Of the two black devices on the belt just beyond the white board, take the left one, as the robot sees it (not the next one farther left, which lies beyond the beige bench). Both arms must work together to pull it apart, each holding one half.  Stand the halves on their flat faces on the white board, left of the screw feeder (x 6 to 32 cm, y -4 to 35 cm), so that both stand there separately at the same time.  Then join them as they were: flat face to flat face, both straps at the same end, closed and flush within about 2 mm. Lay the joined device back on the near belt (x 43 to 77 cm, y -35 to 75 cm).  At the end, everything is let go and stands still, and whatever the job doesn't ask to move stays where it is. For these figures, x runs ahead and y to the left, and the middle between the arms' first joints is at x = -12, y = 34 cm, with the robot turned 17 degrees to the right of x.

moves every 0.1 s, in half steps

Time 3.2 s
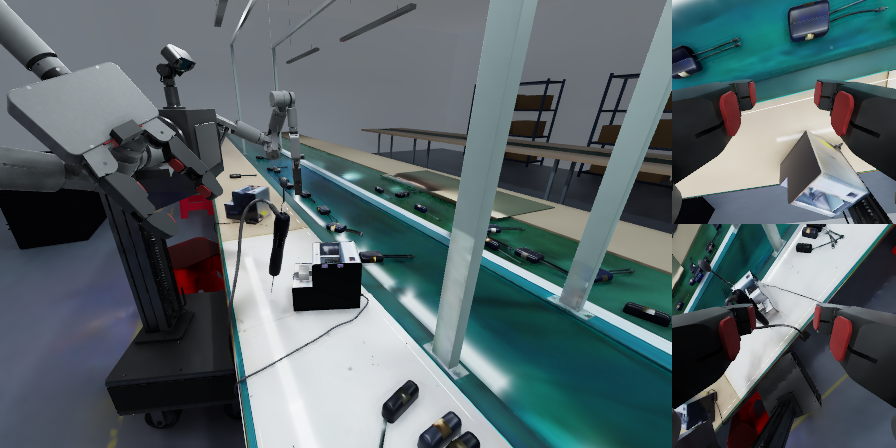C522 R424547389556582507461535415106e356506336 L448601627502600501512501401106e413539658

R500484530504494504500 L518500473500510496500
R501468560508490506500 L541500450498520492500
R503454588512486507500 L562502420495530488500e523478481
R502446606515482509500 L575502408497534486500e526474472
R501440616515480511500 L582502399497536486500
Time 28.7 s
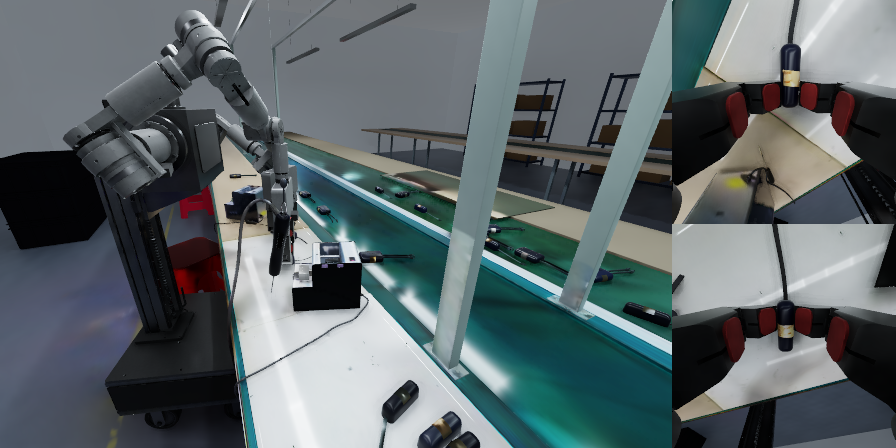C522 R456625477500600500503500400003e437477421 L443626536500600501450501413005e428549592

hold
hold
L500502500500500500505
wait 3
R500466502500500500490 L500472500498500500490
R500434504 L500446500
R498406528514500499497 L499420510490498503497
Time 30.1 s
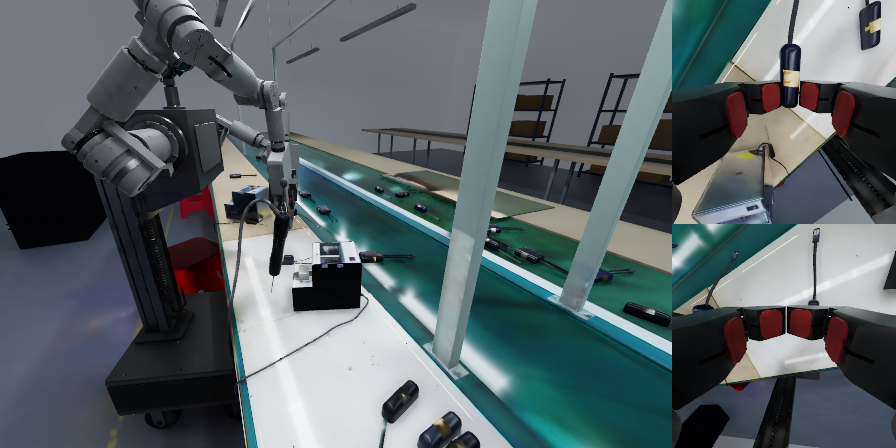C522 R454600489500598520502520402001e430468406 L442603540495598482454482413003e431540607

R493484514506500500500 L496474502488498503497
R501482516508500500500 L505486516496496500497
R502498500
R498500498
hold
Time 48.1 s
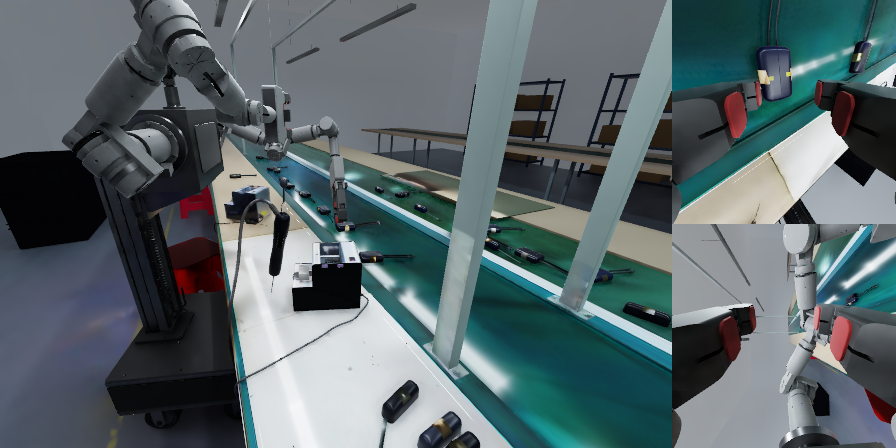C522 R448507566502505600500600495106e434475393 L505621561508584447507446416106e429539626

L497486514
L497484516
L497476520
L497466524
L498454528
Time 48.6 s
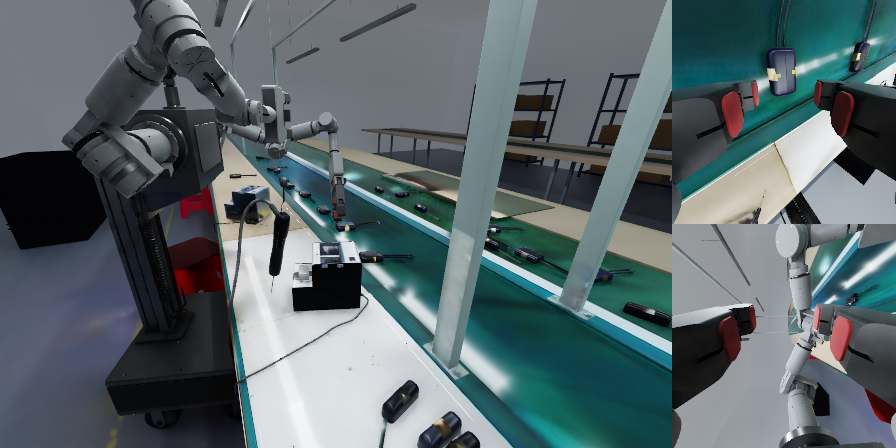C522 R448507566502505600500600495106e434475393 L503616566507585448507447415106e429536629

L496448530
L499468518
L500492506
hold
hold
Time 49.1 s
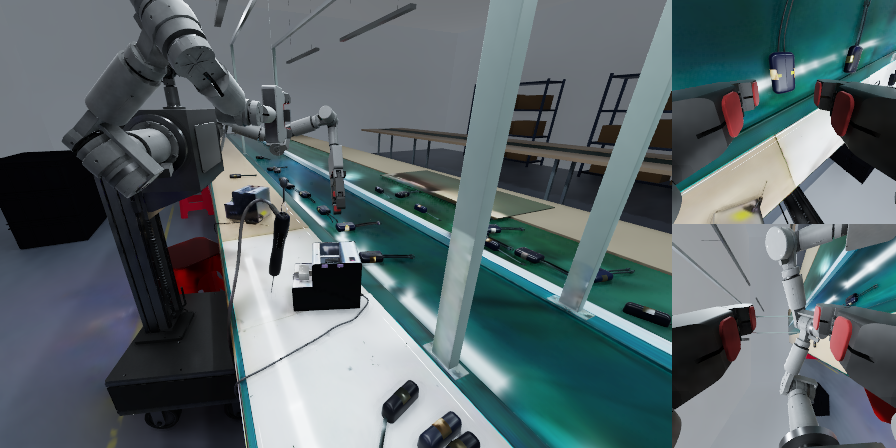C522 R448507566502505600500600495106e434475393 L503611570507585448508448415106e429532631

hold
hold
hold
hold
hold
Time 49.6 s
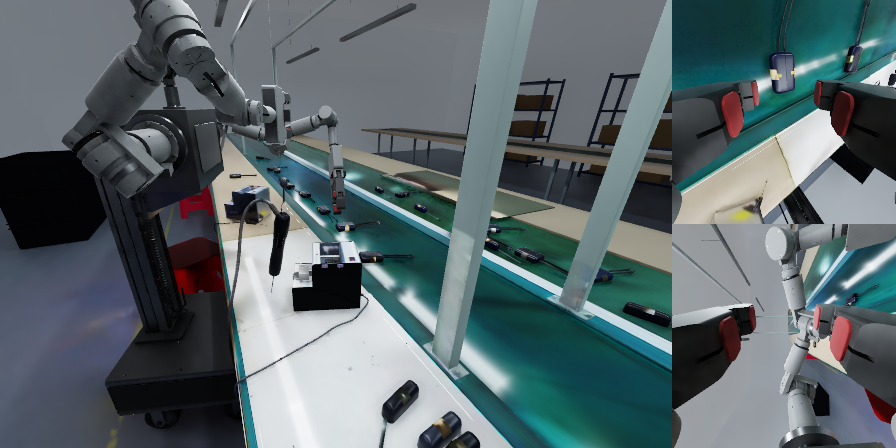C522 R448507566502505600500600495106e434475393 L503611570507585448508448415106e429532631

hold
hold
hold
hold
hold
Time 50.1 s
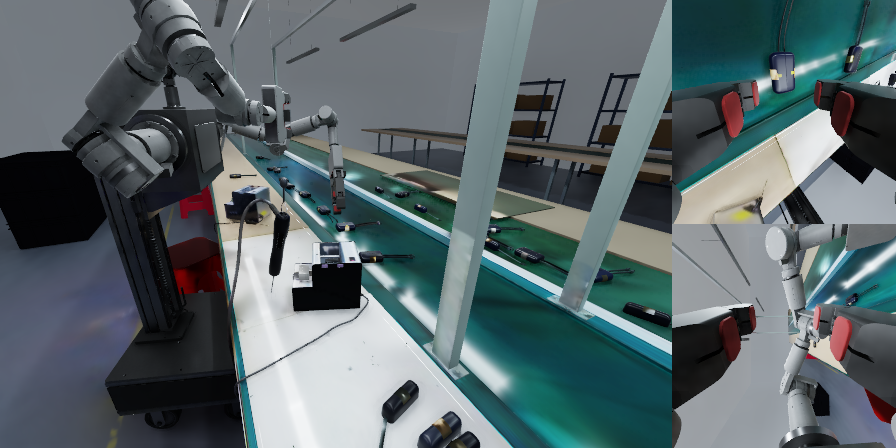C522 R448507566502505600500600495106e434475393 L503611570507585448508448415106e429532631

done
